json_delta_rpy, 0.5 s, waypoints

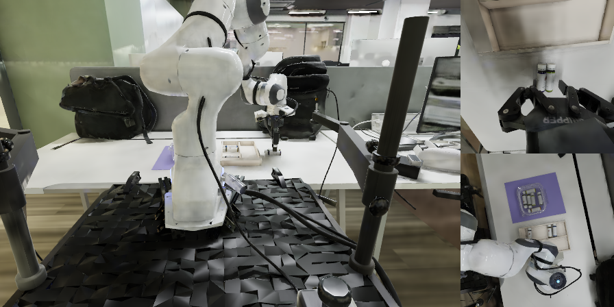R 541 -334 33, -1 0 -100, 99 -13 -1, 60. Camera -641 -68 443, 94 -4 -35, -4 -100 0

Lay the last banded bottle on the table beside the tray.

{"arm": {"position": {"x": -22.7, "y": 61.1, "z": 44.1}, "rotation": {"roll": 0.0, "pitch": -0.2, "yaw": -0.1}, "grip": 0.48}}
